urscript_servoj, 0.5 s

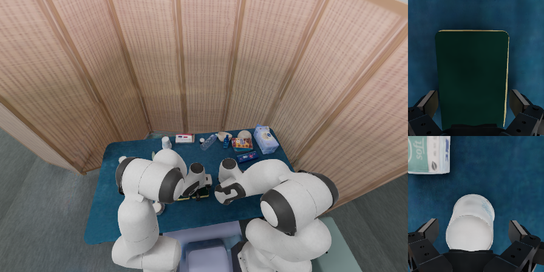R joints -43 1 64 -160 -11 160 69, 353 -110 78, 2 -4 -100, -99 -13 -2, 85. L joints -6 17 -17 -153 23 168 -5, 355 62 16, -1 0 -100, -99 -10 1, 85. Camera -81 59 1148, 63 -4 -78, -3 -100 3
servoj([-0.7466, 0.0169, 1.1109, -2.7917, -0.1925, 2.7987, 1.2065]) # right
rq_move(1) # right
servoj([-0.1113, 0.2914, -0.2903, -2.6734, 0.3958, 2.9299, -0.0937]) # left
rq_move(0) # left

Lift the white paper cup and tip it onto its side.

servoj([-0.6423, 0.1849, 0.9200, -2.7447, -0.4786, 2.8220, 1.4107]) # right
